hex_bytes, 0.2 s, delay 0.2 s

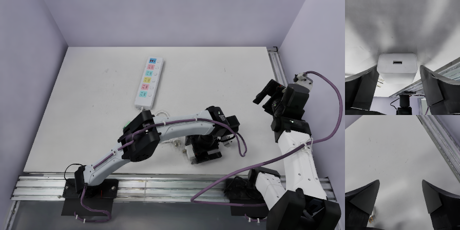R 354 679 441, 23 50 84, 86 29 -41, 87. L 62 824 289, -12 99 -4, 29 0 -96, 81. Camera 836, -2 87 49, 100 2 0

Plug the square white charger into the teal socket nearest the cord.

800800800800800800000800800800800800800114
